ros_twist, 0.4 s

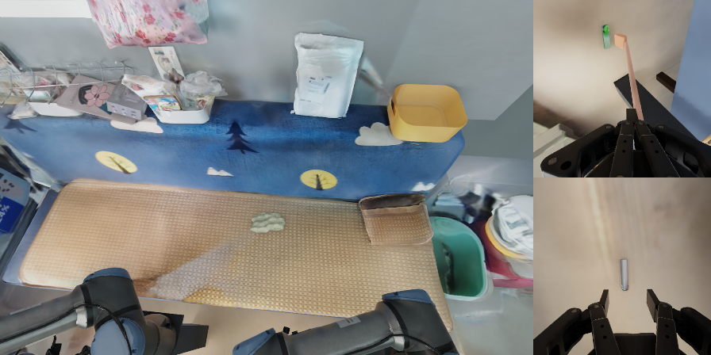R 7 -18 106, 0 0 -100, -98 18 0, 52. L -89 671 300, 27 -60 -75, 84 -23 49, 1. Camera 79 -2 1510, 48 8 -87, 9 -99 -5

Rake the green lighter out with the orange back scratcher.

right_twist: {linear: {x: 0.000, y: 0.000, z: 0.000}, angular: {x: 0.00, y: 0.00, z: 0.00}}
right_gripper: {position: 0.052}
left_twist: {linear: {x: 0.005, y: 0.001, z: 0.026}, angular: {x: 0.00, y: 0.00, z: -0.01}}
left_gripper: {position: 0.000}
